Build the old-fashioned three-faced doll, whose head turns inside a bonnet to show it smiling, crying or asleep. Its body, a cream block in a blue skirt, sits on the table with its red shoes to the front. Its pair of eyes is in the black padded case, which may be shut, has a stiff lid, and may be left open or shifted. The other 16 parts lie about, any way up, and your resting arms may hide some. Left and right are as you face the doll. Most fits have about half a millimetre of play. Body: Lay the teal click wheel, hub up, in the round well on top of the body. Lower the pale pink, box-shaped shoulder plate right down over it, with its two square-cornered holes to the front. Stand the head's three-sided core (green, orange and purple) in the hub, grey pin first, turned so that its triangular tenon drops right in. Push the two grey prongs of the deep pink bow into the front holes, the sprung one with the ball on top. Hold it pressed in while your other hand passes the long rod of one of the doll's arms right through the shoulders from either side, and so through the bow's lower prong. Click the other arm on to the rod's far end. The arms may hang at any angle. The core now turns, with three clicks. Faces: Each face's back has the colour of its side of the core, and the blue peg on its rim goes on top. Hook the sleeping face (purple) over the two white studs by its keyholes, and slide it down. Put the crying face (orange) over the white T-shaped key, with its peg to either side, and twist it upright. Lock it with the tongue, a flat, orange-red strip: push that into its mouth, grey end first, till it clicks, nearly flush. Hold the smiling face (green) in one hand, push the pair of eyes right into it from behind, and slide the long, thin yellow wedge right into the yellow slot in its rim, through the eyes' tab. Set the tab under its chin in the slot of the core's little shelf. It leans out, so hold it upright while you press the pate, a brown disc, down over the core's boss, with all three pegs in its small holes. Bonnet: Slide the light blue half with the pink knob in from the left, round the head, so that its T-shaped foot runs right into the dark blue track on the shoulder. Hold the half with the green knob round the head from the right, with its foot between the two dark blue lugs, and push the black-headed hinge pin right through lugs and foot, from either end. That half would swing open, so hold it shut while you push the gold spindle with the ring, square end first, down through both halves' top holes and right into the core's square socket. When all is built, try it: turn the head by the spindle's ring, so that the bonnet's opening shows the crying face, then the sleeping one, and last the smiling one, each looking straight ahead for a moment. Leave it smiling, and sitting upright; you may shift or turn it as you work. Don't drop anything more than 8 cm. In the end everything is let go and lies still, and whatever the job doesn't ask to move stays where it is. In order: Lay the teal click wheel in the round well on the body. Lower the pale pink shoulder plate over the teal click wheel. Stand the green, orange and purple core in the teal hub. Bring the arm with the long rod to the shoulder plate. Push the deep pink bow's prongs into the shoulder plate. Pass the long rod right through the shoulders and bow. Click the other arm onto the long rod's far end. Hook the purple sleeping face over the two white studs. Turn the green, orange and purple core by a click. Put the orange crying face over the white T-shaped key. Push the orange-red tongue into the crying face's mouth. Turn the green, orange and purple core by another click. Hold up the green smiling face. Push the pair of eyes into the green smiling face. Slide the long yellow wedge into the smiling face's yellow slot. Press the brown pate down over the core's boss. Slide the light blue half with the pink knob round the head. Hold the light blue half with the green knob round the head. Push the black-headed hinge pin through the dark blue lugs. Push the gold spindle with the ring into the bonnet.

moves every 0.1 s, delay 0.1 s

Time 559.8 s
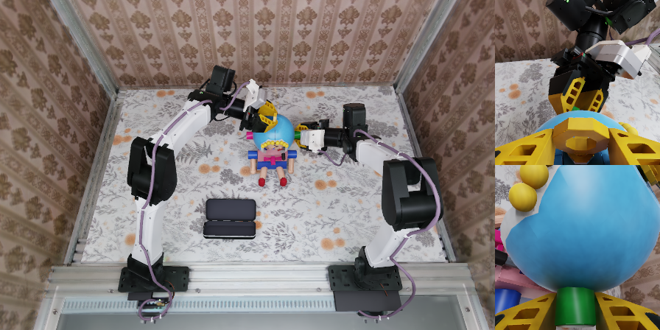C561 R529704388414537536499430571024 L515683387595527486485499401034

hold
hold
L500499500500502499527
L500499500500501499527
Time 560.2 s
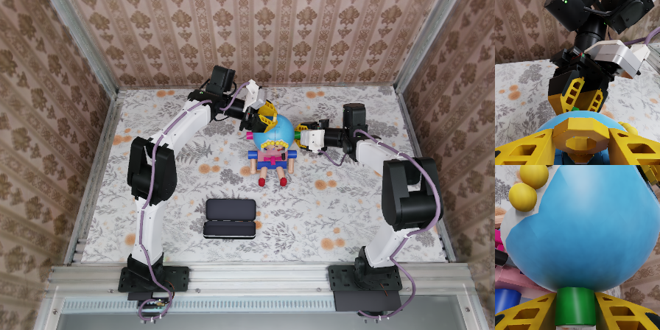C561 R529704388414537536499430571024 L515683386595527485484499401035

L500499500500501499524
L501493498502501498500
L502491497503501498500
L502491497503501498500
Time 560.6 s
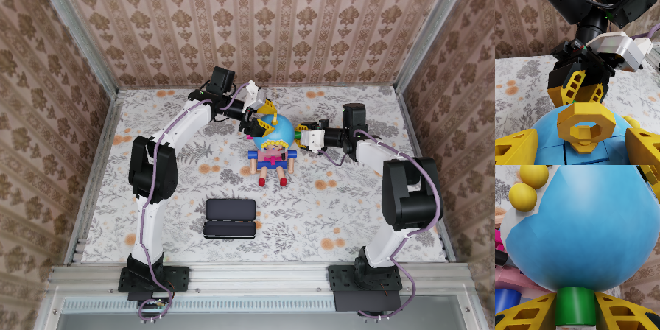C561 R529704388414537536499430571024 L514685387595527484485496401060

L502491497503501498500
L502491498503501498500
L503490498503493498500
L504490498503485498500
L504489499502478498500
L507489503501473499500
L508489510501469499500
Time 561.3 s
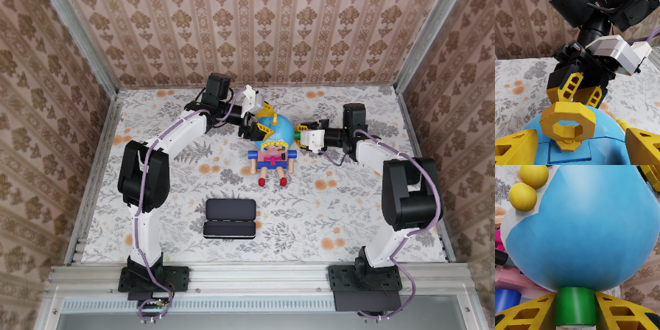C561 R529704388414537535499430571024 L513685384596526494494498400060

L506489515501467499500
L504488516501466499500
L502487516501465498500
L500487516502464497500
